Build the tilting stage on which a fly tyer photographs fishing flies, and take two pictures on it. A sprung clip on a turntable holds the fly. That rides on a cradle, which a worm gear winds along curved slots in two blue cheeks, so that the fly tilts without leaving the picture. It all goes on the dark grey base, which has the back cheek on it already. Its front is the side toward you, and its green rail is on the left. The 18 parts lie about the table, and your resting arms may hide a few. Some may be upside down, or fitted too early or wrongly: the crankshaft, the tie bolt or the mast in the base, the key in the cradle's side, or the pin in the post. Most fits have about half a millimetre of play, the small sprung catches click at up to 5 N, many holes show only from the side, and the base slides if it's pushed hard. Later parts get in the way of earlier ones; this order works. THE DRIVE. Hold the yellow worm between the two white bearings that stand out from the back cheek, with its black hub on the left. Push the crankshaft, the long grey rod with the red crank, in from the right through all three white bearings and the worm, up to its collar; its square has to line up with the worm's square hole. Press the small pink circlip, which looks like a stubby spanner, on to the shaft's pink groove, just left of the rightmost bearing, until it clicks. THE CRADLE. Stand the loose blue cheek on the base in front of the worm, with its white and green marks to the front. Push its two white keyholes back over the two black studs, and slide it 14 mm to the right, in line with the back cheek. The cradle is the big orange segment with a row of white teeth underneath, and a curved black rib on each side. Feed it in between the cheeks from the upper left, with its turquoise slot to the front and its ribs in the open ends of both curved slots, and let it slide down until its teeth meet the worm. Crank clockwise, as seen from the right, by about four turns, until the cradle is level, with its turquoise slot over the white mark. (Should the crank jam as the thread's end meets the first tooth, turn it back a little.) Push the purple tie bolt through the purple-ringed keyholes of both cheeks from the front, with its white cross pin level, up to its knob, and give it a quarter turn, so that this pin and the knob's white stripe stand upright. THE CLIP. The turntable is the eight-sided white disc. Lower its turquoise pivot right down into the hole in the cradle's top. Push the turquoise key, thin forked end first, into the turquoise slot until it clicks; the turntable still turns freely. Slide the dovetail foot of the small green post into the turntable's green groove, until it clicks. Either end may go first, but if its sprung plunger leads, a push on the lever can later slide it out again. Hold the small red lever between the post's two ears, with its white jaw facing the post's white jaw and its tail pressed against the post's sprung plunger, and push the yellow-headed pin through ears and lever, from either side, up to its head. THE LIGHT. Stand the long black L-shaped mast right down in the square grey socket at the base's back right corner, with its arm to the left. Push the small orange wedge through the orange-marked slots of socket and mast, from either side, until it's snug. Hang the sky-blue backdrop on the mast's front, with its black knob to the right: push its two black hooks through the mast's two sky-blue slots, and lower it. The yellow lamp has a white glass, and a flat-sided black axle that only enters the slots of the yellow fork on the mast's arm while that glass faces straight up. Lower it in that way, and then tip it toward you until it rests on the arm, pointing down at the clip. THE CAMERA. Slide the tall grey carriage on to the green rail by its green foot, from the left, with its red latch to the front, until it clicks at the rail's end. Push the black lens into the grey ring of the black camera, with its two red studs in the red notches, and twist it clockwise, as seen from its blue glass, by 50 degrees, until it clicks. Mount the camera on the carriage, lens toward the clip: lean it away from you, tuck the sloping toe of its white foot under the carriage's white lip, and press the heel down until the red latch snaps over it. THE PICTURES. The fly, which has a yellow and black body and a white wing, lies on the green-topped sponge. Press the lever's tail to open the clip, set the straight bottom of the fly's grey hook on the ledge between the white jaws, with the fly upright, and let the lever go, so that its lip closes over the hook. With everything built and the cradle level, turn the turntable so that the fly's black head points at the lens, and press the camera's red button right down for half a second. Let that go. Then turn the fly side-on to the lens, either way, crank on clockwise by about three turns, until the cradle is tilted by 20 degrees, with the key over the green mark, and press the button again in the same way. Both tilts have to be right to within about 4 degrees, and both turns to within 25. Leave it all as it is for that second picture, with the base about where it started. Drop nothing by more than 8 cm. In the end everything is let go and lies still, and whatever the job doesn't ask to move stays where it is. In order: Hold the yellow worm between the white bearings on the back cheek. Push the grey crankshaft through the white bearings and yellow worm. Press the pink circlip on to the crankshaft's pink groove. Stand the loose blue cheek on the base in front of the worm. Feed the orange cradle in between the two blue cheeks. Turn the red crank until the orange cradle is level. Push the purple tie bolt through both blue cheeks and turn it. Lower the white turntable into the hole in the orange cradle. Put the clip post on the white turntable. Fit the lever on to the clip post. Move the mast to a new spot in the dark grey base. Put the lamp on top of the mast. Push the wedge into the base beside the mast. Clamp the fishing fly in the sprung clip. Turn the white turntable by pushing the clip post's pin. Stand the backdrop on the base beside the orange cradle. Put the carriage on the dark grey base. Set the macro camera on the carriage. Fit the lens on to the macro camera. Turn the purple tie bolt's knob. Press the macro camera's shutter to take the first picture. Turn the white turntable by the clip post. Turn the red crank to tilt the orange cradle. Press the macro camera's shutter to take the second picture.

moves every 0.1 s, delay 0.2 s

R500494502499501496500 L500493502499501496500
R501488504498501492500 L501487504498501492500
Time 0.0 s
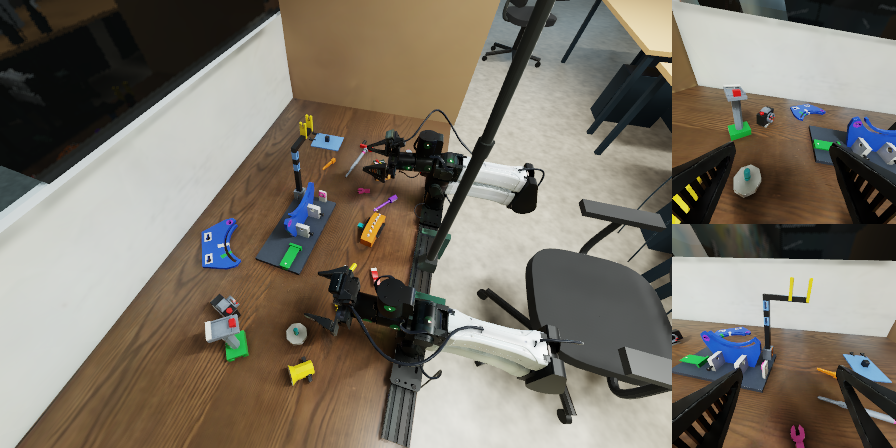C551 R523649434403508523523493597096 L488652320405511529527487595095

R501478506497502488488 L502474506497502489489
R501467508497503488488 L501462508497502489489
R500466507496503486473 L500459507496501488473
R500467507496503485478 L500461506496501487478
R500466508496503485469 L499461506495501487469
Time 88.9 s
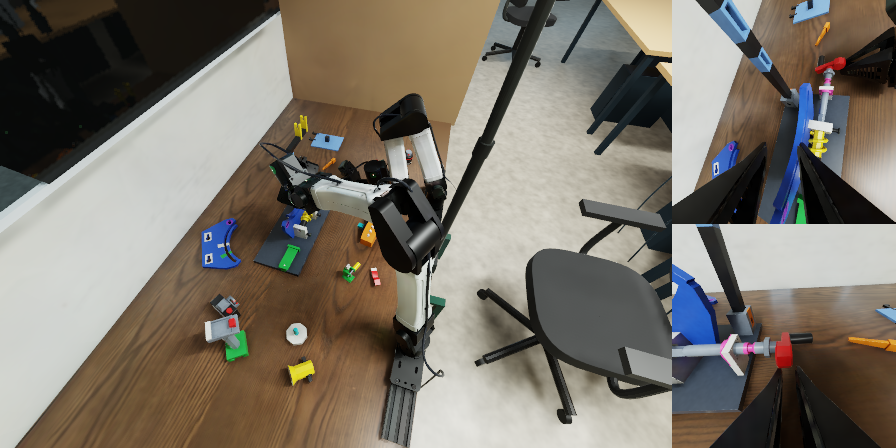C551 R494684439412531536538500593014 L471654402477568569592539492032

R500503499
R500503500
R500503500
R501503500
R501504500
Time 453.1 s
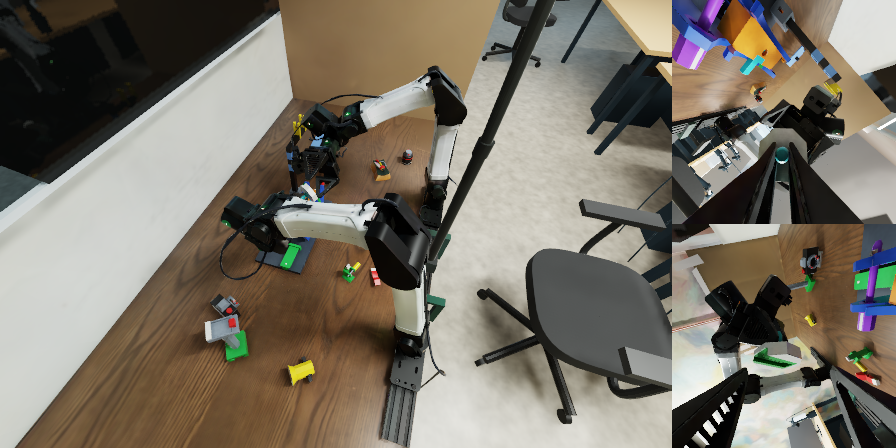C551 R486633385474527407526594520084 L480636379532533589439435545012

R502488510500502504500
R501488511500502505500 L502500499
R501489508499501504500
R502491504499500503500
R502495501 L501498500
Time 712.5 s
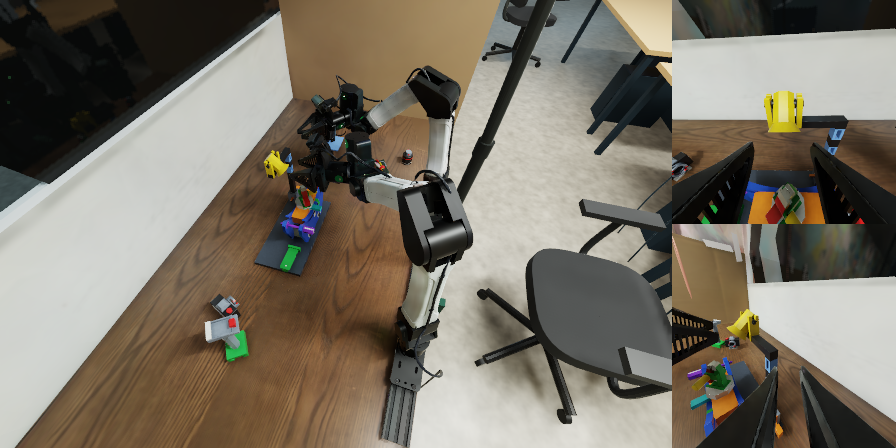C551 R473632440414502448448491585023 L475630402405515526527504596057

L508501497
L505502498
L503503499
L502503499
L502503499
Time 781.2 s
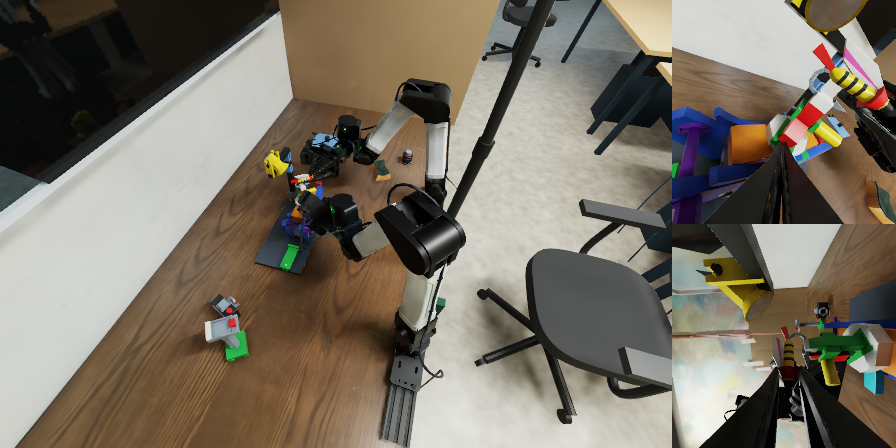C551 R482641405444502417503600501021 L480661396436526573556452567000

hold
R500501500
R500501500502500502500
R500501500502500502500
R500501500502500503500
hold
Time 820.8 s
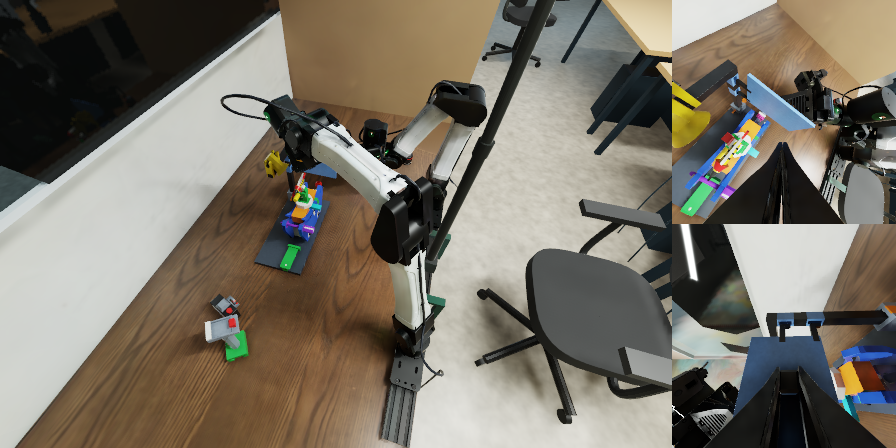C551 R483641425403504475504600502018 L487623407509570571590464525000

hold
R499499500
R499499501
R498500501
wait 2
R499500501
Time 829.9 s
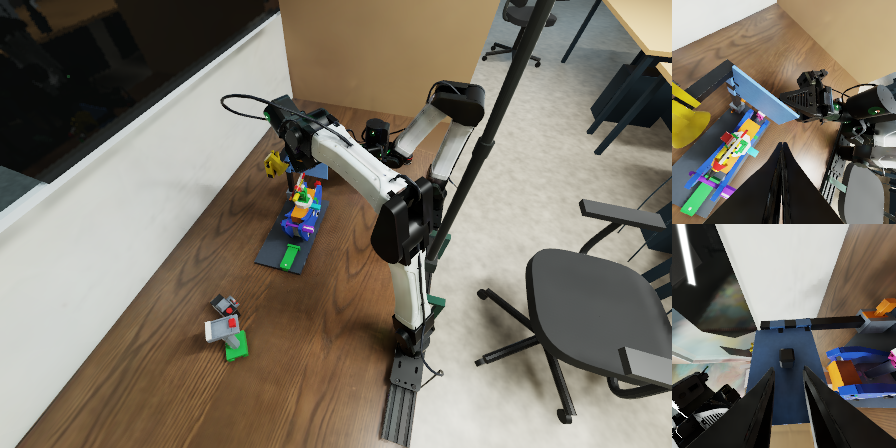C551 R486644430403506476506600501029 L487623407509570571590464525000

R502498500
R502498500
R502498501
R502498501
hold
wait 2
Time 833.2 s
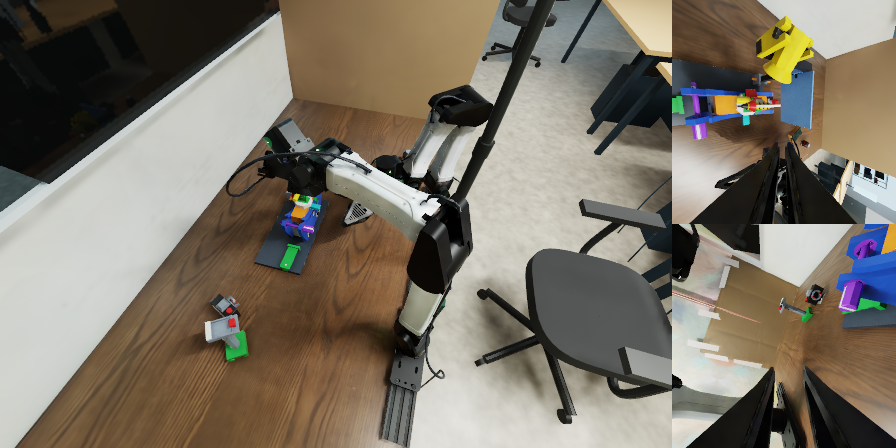C551 R505655369433515427476589539029 L481623389489567574516428567008

R468510472523499512500 L494495475504478486508
R469509473524499513500 L493494474505477486505
R470507476525499514500 L492496472506477485506
R471506477525499514500 L492497471506477484500
R474504478525500513500 L492498468506478484507
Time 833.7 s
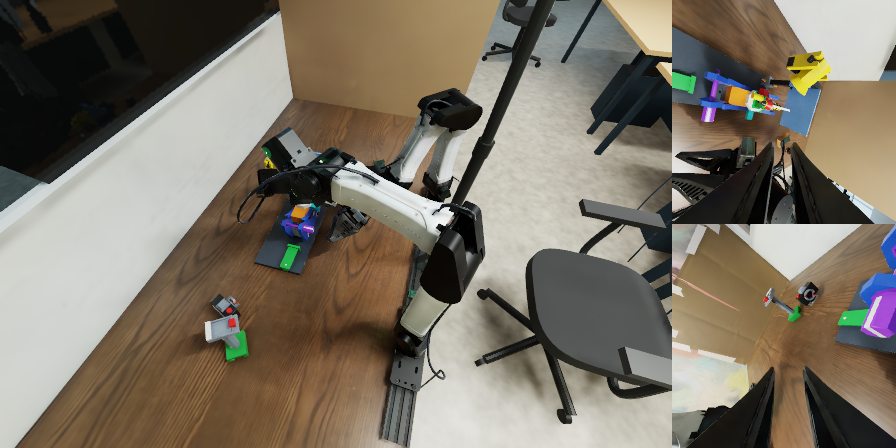C551 R495661359435529430468573561029 L478623381482565573487424564020

R476504479525500513500 L492499467507478484505
R481502478524502512500 L493500464508479484507
R483502478522504510500 L493500464508480484505
R488501480517507508500 L493501462509481485507
R489500483513508507500 L494503461509482484505
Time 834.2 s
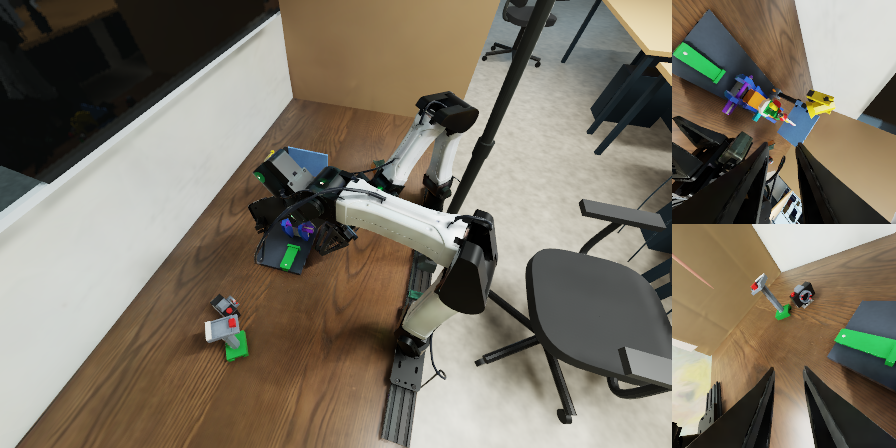C551 R489664352433543440460548578029 L473624366473565571454427550030

R491502489509508505500 L499502473507487488500
R492502494506506503500 L499503474506489489506
R493502496504504502500 L499505470507489488506
R494501495502502502500 L498506470506489489500
R494500493 L498506470506490490506
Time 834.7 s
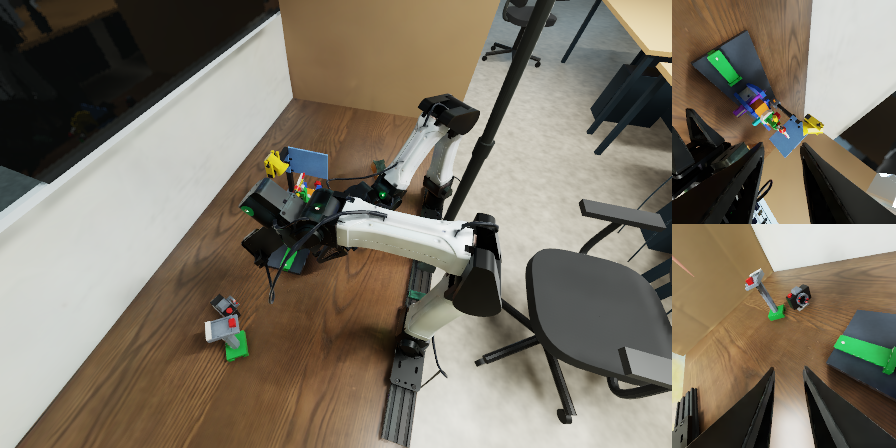C551 R488665349428546448464538585029 L469627352468565569434433533040

R495500492 L498507468507490489506
R496499493 L496509466507490489500
R498498496 L495512466506490489507
R498498498 L494515467506491488507
L492519465506491487500
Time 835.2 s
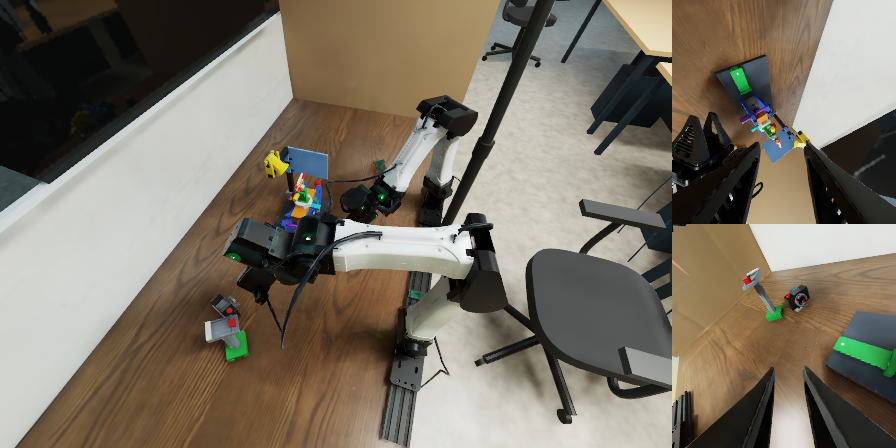C551 R487665348427546450464536586029 L465629337464565567422440516048

L494514477505495491500
L493511478505496493500
L491511475505496494500
L487513467505493492500
L490507476504496496500
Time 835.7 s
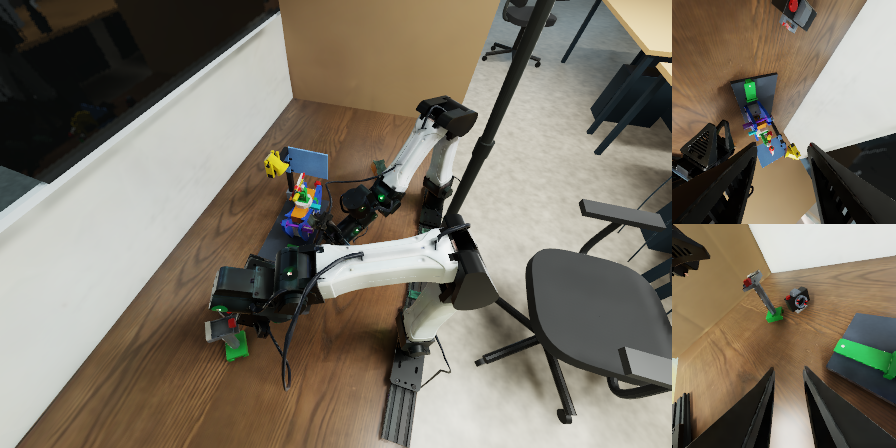C551 R486665347426545450464536586029 L462637324466566567412453502051

L489506477504496496500
L488508475504496495500
L485513468504494493500
L489510477503496496500
L488511478503496496500
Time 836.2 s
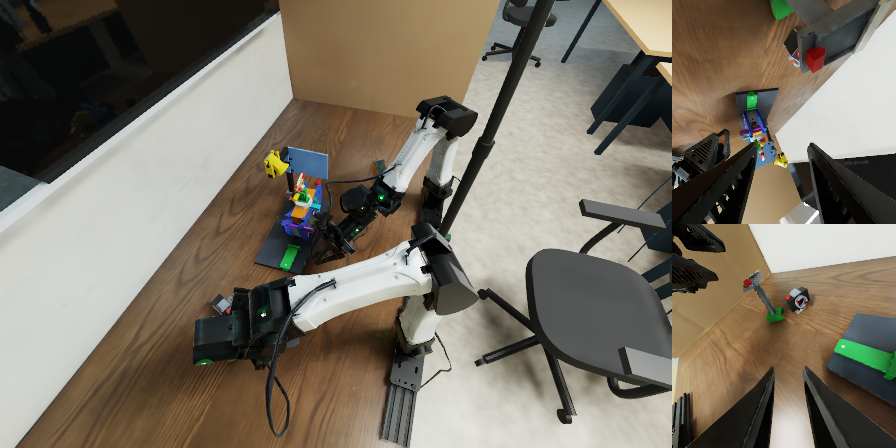C551 R486665347426545450464536586029 L458643311467568566407464491051

L487512476504496495500
L484519469504494492500
L488515478503496494500
L487517481503496494500
L486519480503496493500
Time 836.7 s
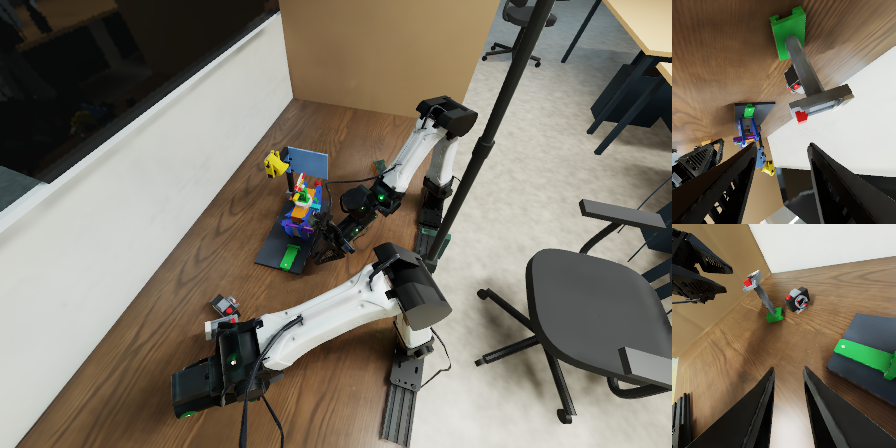C551 R486665347426545450464536586029 L453651300469568566405473482051

L483527475503494490500
L489521482503495492500
L488523488502495491500
L485526491502495489500
L486526492502495489500
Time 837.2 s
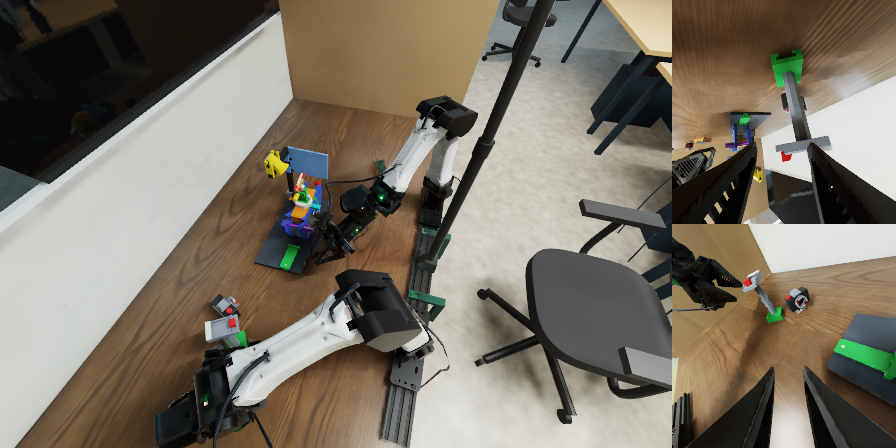C551 R486665347426545450464536586029 L448659293471569567404483477051

L490529498502495488500
L491524503501496490500
L490520505500496491500
L490519506500497493500
L492515507500498494500
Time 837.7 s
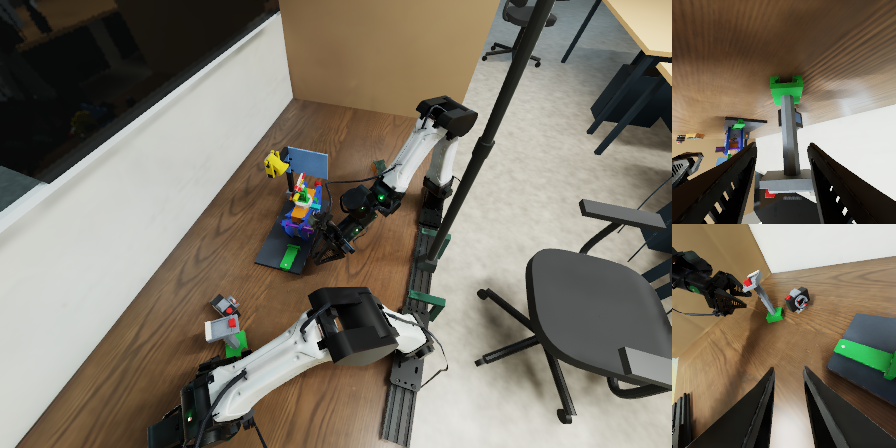C551 R486665347426545450464536586029 L444670291476570567404496471051

L494512508500499496500
L494510508500499497500
L495510510
L497512511500500496500
L499514512501500496500
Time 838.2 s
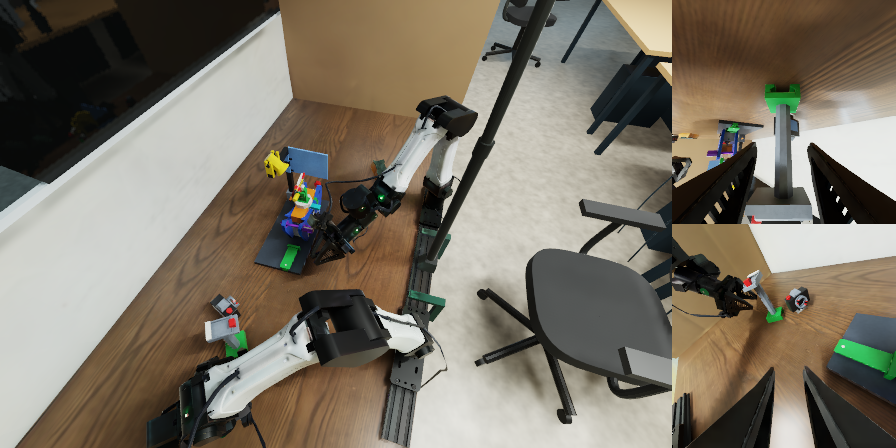C551 R486665347426545450464536586029 L442673293477571566405498469051

L500515511501500495500
L502514509501500495500
L503512508501500495500
L503511507501500496500
L503511507501500496500
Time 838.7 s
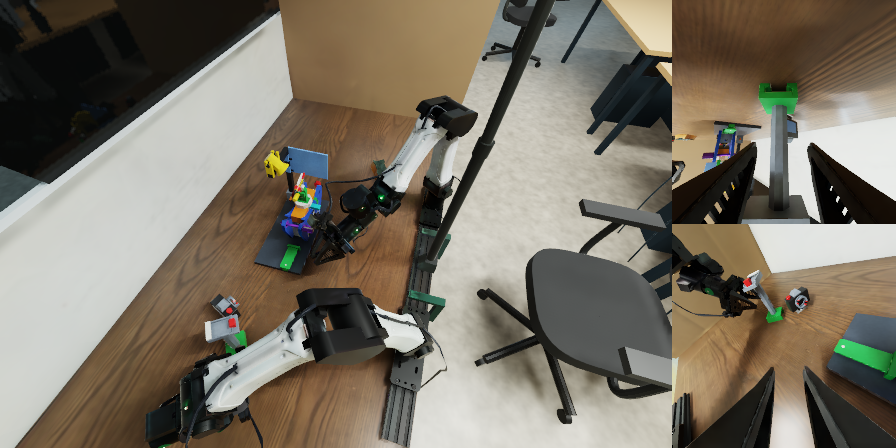C551 R486665347426545450464536586029 L440674294477571566405498469051

L504510507501500496500
L504510507501501496500
L503508506500501497500
L502506503
L501502501
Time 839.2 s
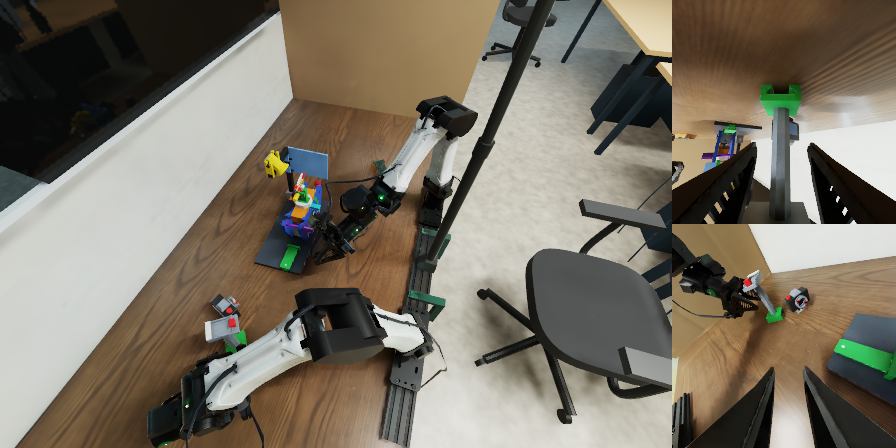C551 R486665347426545450464536586029 L441676296479571567405501469051

hold
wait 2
L499504505500500499505
L499508509500500499505
L499511513
L499513513
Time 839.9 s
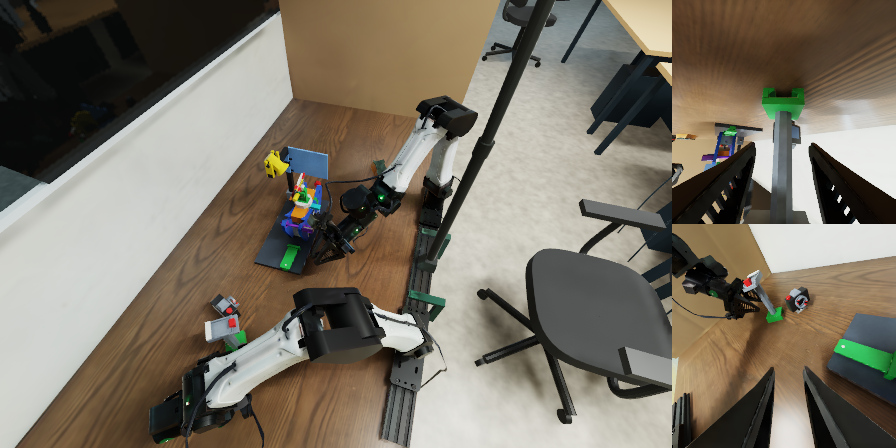C551 R486665347426545450464536586029 L440677297479572566405500469056

L498512512
L497513512
L498511511
L499509509
L500507507
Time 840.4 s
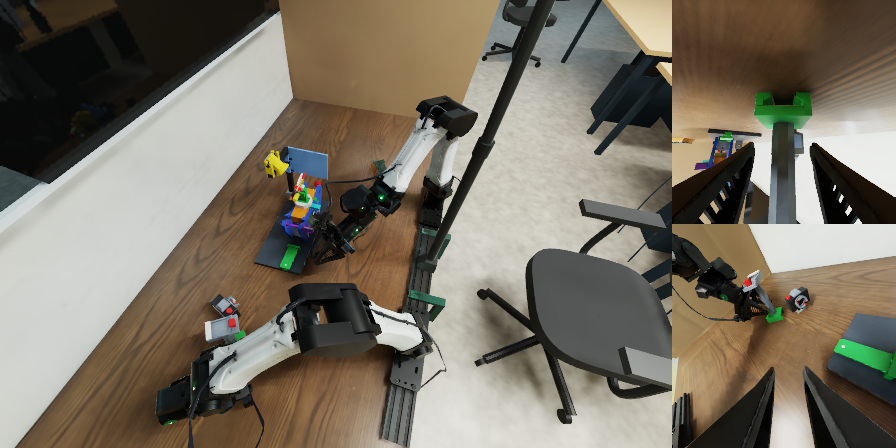C551 R486665347426545450464536586029 L439683302479572566405501470056

L499506505
L500505504
L500503502
hold
hold
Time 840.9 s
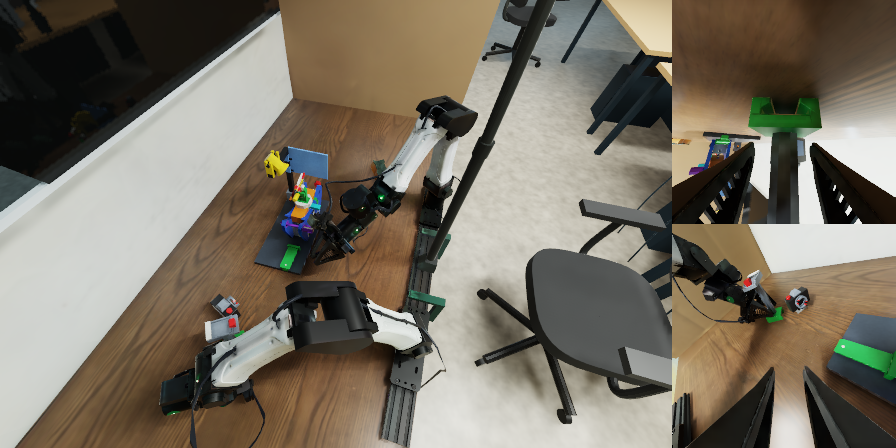C551 R486665347426545450464536586029 L439685304480572566405502469056

hold
L500500500501500500473
L500500500501500500473
L500500500501500500487
hold
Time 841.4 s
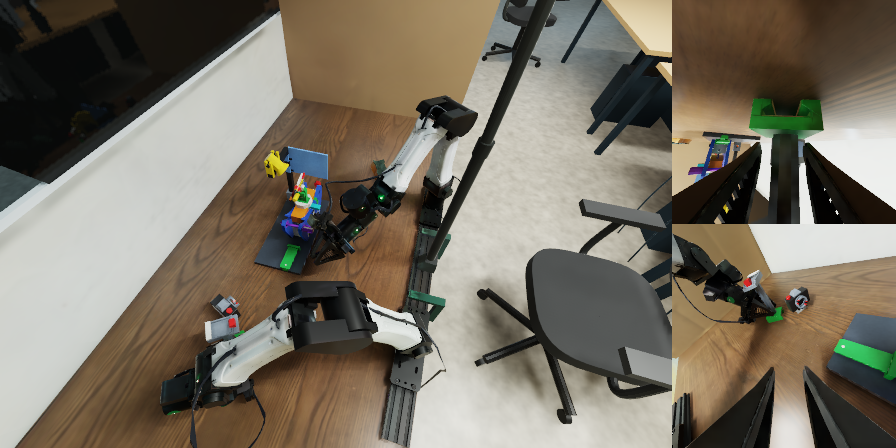C551 R486665347426545450464536586029 L439685305480572566405502469030

hold
hold
L500498500500500500480
L500499500500500500480
L500499500500500500488
L500499500500500500488
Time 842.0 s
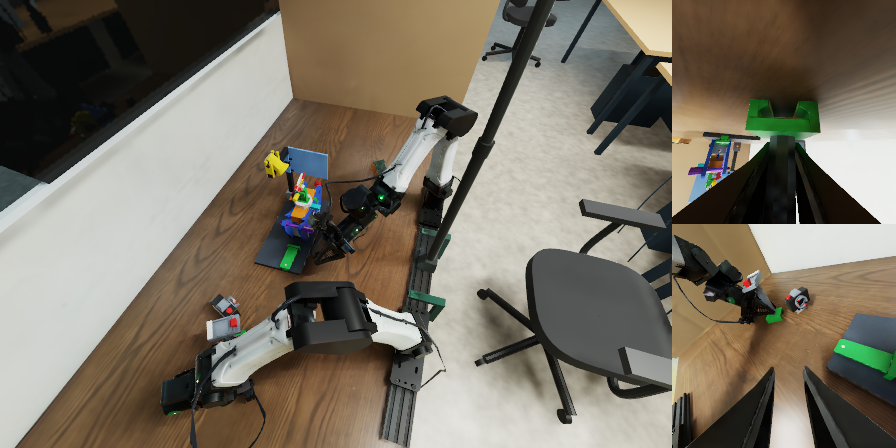C551 R486665347426545450464536586029 L439685305480572566405503469023

L500499500500500500488
L500491500
L499484500
L498474500
L495465499500500503490
L491462498499500506490
L489460498499500508490
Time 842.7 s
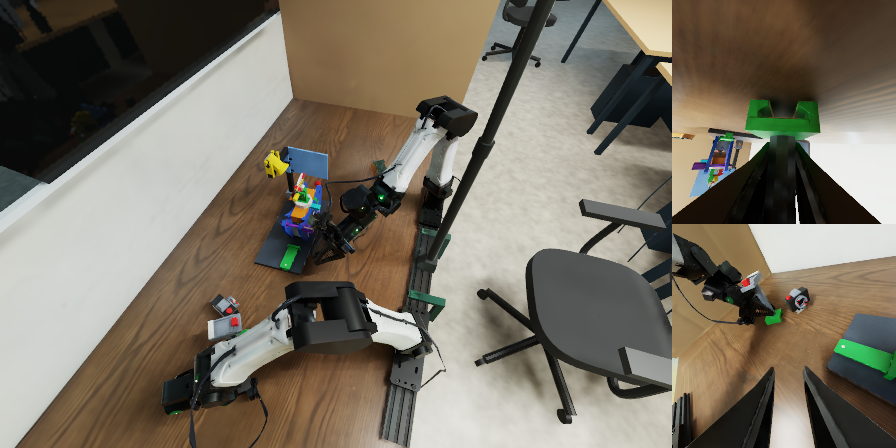C551 R486665347426545450464536586029 L441684305485572567405509469023

L490464498499500508490
L490466498498500509490
L490468498498500509490
L490469498498500509490
L490469498498500509490
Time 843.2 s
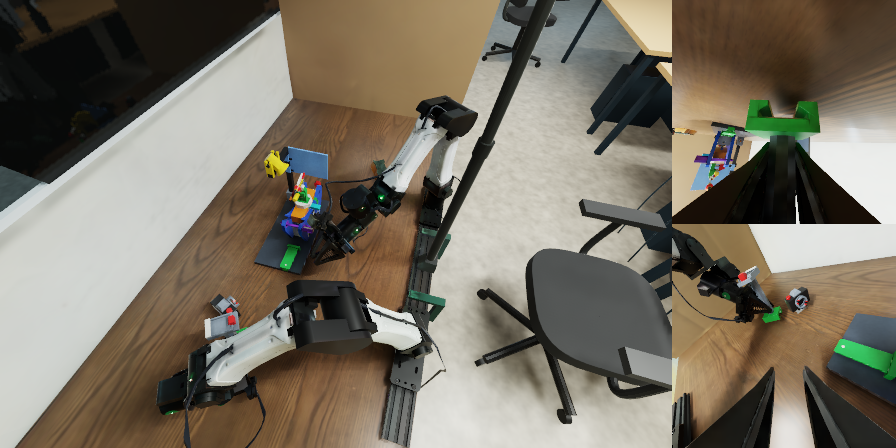C551 R486665347426545450464536586029 L441682305485572568405510469023

L490469498498500509490
L492472498499500508490
L495482499500500505490
L499494501
L500501501
L501502501
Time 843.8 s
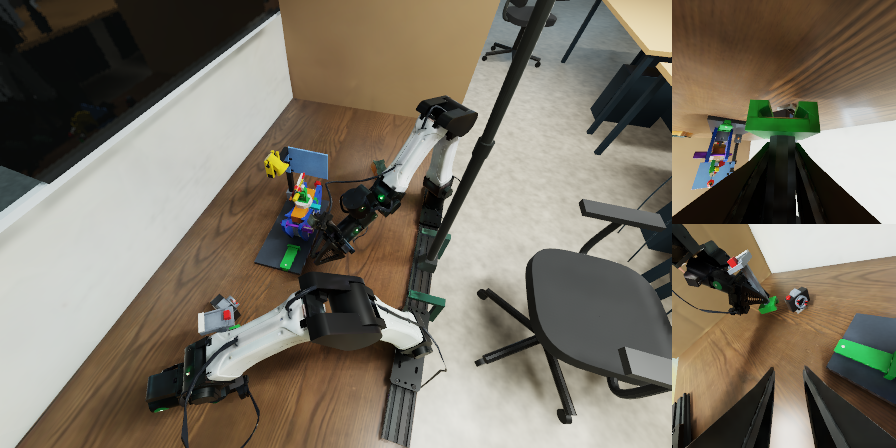C551 R486665347426545450464536586029 L438674304479572566405501469023

L501502501
L500502501
L500502501
L500503501
L500503500
L501503500
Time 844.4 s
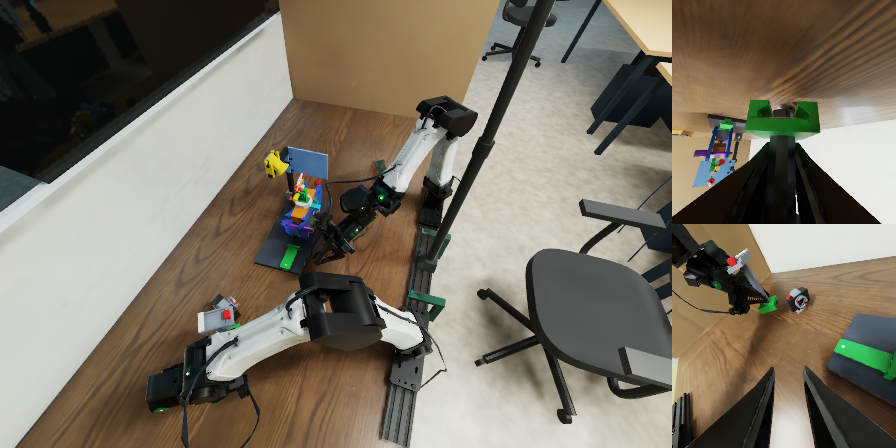C551 R486665347426545450464536586029 L438673305479572567405502469023

L500503500
L501503500
L507496508500504500490
L514489516500508500490
L520481525499513501490
L521474531499517503490
L517471528498516506490
L514478529498517509490
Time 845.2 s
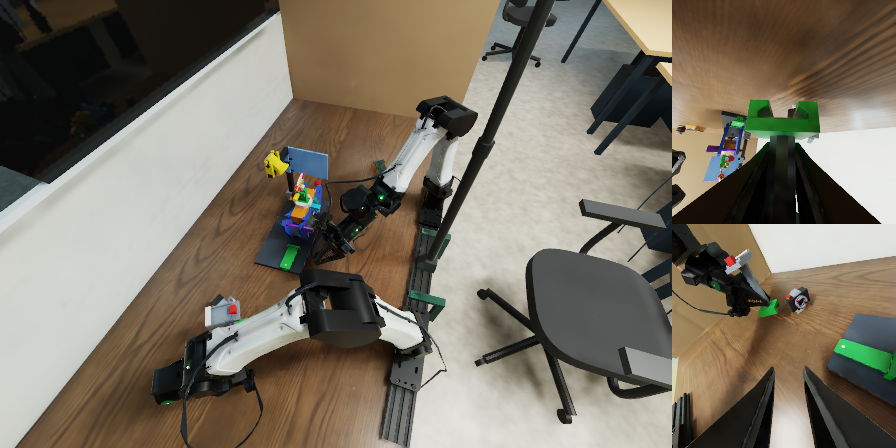C551 R486665347426545450464536586029 L445672311492572569403510478023

L516486532499519508490
L514492524499515506490
L513503524499514505490
L513512525499514505490
L517520529499514503490
